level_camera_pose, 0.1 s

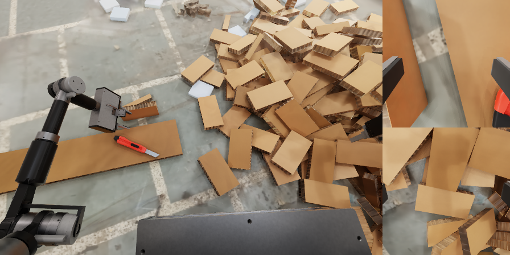R 560 508 187, 3 100 1, 100 -3 5, 82. L -268 710 340, 39 91 11, -4 13 -99, 62. Camera 822, 2 92 40, 100 -2 0
R640627297503600501600497505082 L433677335539591511496513401062

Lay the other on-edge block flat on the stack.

L435670351543588520518513403062
